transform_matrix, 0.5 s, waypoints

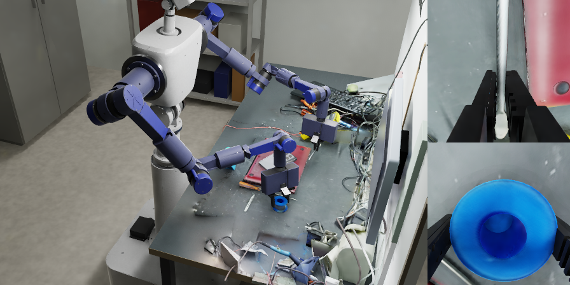R 475 -52 34, 12 -12 -99, -71 -71 0, 59. L 548 314 73, 0 0 -100, -98 20 0, 6. Base. Head 0 58. Camera 717 -1449 1272, -29 77 -56, 94 35 0
right matrix: 0.699 -0.705 0.118 0.475 -0.695 -0.709 -0.120 -0.052 0.168 0.001 -0.986 0.034; gripper: 0.059
left matrix: -0.196 -0.981 -0.002 0.548 -0.981 0.196 0.004 0.314 -0.003 0.003 -1.000 0.073; gripper: 0.006
base: 0.000 0.000 0.000
head: 0.000 1.018

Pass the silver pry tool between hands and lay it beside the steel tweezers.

right matrix: 0.698 -0.706 0.119 0.475 -0.696 -0.708 -0.119 -0.052 0.168 0.000 -0.986 0.034; gripper: 0.082
left gripper: 0.000
head: 0.000 1.016
